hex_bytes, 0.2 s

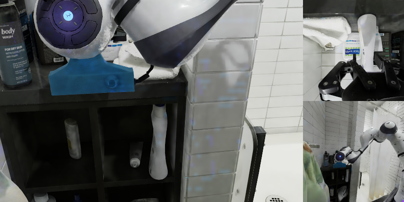R -125 198 651, -11 35 93, -99 -1 -11, 52. Camera 599, 0 47 88, 100 0 0

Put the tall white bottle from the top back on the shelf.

7E98048417FB8067F068E
